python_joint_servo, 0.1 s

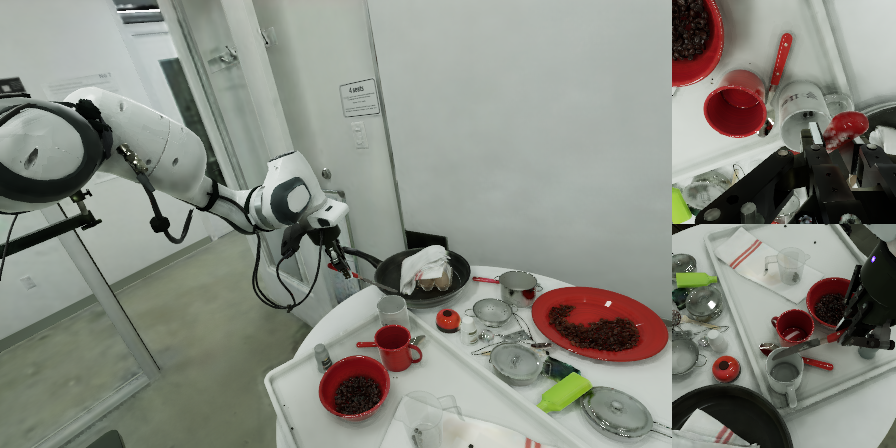R joints 20 50 -9 -84 -3 142 56, 746 137 234, 18 -12 -98, 64 77 2, 15. Camera 291 -444 684, 57 72 -39, 70 -68 -23
arm.servo_j([0.346, 0.877, -0.166, -1.460, -0.058, 2.482, 0.985])
arm.gripper.move(0.015)

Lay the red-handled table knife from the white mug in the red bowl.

arm.servo_j([0.519, 0.671, -0.326, -1.883, -0.203, 2.713, 1.163])
arm.gripper.move(0.000)
